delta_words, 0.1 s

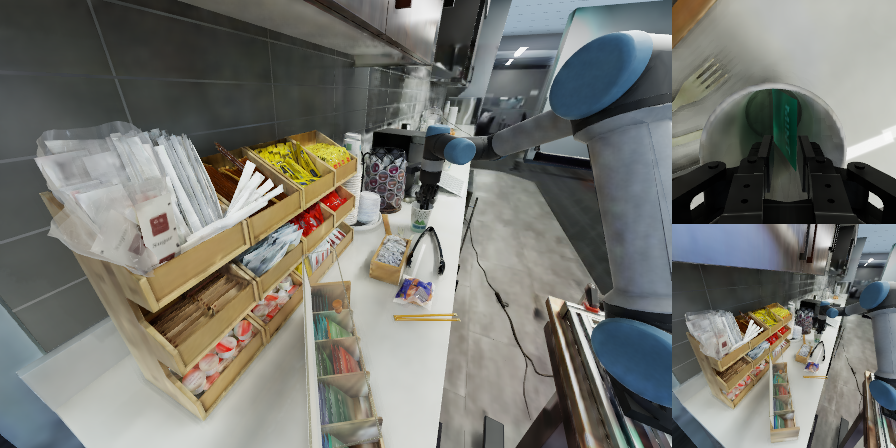R 360 401 905, 4 100 3, 76 -5 65, 18. Camera 504, 1 47 88, 100 -2 0

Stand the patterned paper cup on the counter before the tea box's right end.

R up 23 tipaway 0 open 1
